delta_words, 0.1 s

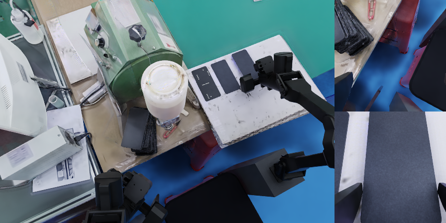R 349 880 441, -24 77 60, 93 0 38, 68. L -68 711 0, 31 86 41, 81 -1 -59, 86. Camera 955, 0 95 30, 100 0 0

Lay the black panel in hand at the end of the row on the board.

R down 8 near 1 tipaway 0 close 5 L right 0 tipaway 0 close 1
